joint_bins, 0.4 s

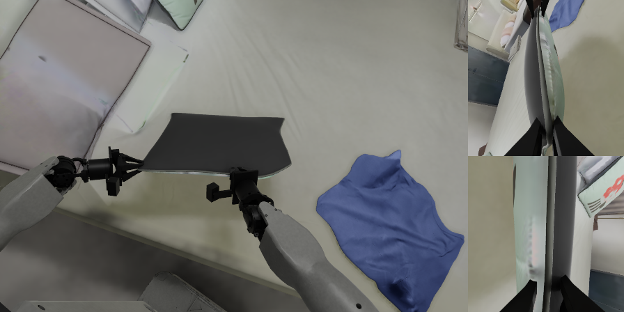R joints -50 -35 87 102 19 -21 15, 530 117 228, 50 68 -54, 52 26 81, 17. L joints -39 39 16 -112 -19 -32 27, 395 344 237, 69 -65 -32, -58 -22 -79, 9. Torso joints -386. Base. Camera 238 -68 1109, 34 22 -91, 55 -84 0

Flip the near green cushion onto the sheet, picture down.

153 125 140 113 163 137 66 0 128 91 120 150 40 89 65 0 128 128 128 128
